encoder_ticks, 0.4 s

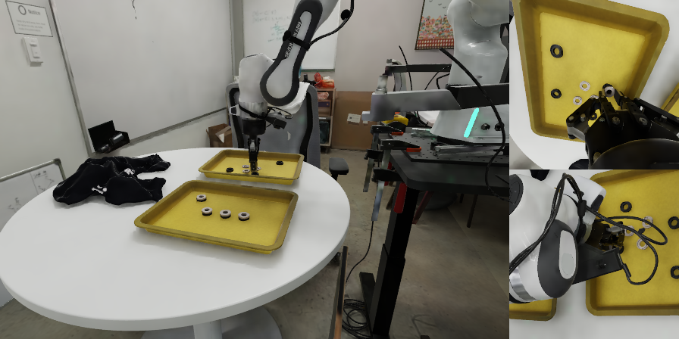R joints 10 50 -4 -109 7 159 -8, 595 60 34, 0 -1 -100, -17 99 -1, 23. Camera 403 872 342, 21 -91 -36, -97 -22 -1
2162,2619,2006,808,2122,3862,1962,23

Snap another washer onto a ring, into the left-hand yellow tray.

2159,2644,2008,828,2122,3867,1961,0
